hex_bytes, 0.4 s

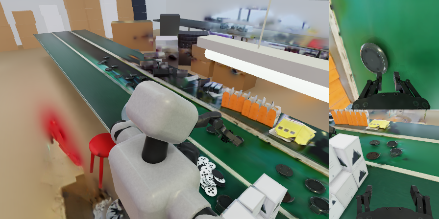R 436 643 196, 54 28 80, 83 1 -56, 72. L 431 821 964, 56 77 30, -69 64 -35, 23. Camera 868, 0 52 85, 100 0 0

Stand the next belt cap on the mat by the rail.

8008008008008008000007BA7CE86A8057DF7DEAD5
